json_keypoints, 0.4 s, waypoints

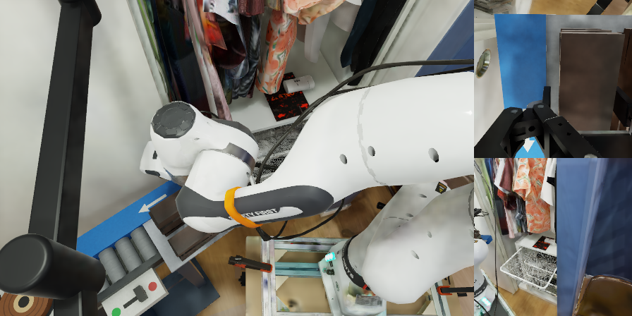R 433 -133 222, 3 -2 -100, -61 79 -3, 62. Camera 322 146 968, 1 -45 -89, -100 -2 0
{"arm": {"points": [429.5, -130.3, 342.2, 457.8, -165.4, 223.6, 407.5, -100.2, 220.9]}}

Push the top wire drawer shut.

{"arm": {"points": [427.4, -128.6, 341.7, 456.5, -166.6, 223.2, 402.9, -97.0, 220.3]}}
